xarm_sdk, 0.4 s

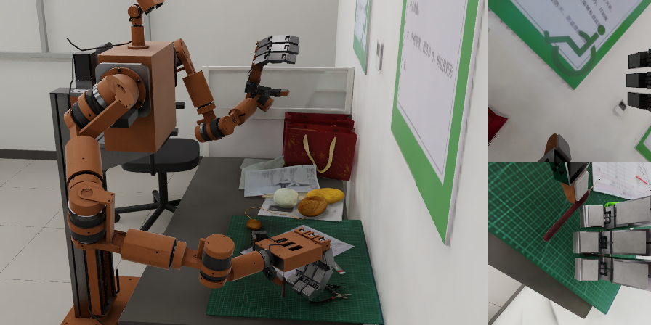R 495 -439 38, -17 1 -98, -97 15 17, 13, tips -135 -59 125, -118 -79 113, -90 -101 112, -68 -126 103. L 460 401 409, 93 2 -38, 38 -2 92, 121, tips -131 38 143, -217 178 107, -191 209 105, -162 233 93. Camera 517 -1776 866, -10 93 -34, 99 10 0
right.set_servo_cartesian([495.1, -438.6, 38.3, 170.1, -0.8, -98.7])
right.set_gripper_position(98)
right.move_thumb(-135.2, -58.7, 125.0)
right.move_index(-117.5, -78.9, 113.4)
right.move_middle(-89.6, -101.0, 112.0)
right.move_ring(-68.1, -126.5, 102.9)
left.set_servo_cartesian([460.4, 400.6, 409.5, 112.3, -1.7, 90.5])
left.set_gripper_position(850)
left.move_thumb(-131.4, 37.9, 143.2)
left.move_index(-216.8, 178.3, 106.6)
left.move_middle(-191.2, 208.6, 104.9)
left.move_ring(-161.7, 233.2, 93.1)

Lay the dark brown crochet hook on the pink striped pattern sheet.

right.set_servo_cartesian([495.5, -433.6, 38.9, 169.9, -0.2, -98.4])
right.set_gripper_position(90)
right.move_index(-118.4, -79.6, 113.4)
right.move_middle(-89.6, -101.0, 111.8)
right.move_ring(-67.7, -126.0, 102.7)
left.set_servo_cartesian([460.9, 403.4, 410.0, 112.3, -1.9, 90.6])
left.move_thumb(-131.5, 37.7, 143.3)
left.move_index(-216.1, 177.8, 107.2)
left.move_middle(-190.6, 208.1, 105.5)
left.move_ring(-161.6, 233.1, 93.2)
